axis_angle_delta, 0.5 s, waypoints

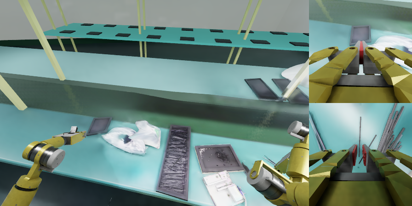R 373 -665 39, 1 0 -100, -57 82 -1, 13. L 556 426 170, 73 2 -69, 1 -100 -1, 0. Base. Camera 59 1 838, 76 0 -65, 0 -100 0

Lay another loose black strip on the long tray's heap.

right position: -1.5 -0.8 -0.4; rotation: -0.06 0.16 -0.99 2.5; gripper: 1.5
left position: 0.0 0.0 0.0; rotation: -0.17 0.95 -0.27 0.4
base: 0.0 0.0 0.0
